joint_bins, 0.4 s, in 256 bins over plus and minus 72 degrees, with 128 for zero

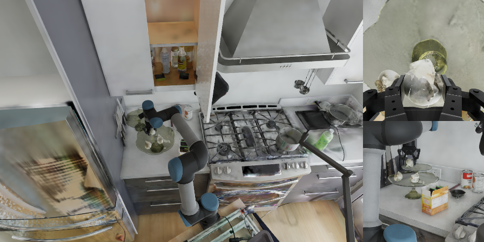R joints -181 -75 76 -93 -90 -13, 616 122 211, 3 -1 -100, 20 -98 2, 44. Camera -434 442 1503, 59 -32 -74, -48 -88 0

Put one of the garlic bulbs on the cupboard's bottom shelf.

124 112 131 116 121 138 14
